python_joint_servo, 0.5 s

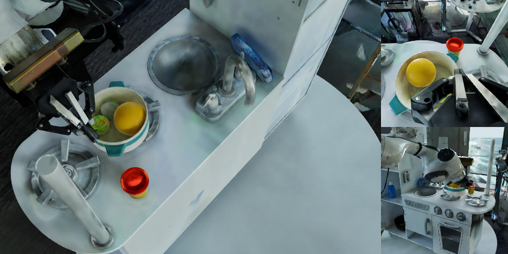R joints -29 5 5 -109 45 155 121, 687 -284 85, 76 1 -65, -1 -100 -3, 5. Camera 1051 -420 792, -30 34 -89, 75 67 0
arm.servo_j([-0.506, 0.095, 0.079, -1.904, 0.782, 2.697, 2.115])
arm.gripper.move(0.005)

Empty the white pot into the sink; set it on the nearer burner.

arm.servo_j([-0.503, 0.092, 0.078, -1.908, 0.797, 2.701, 2.077])
arm.gripper.move(0.000)
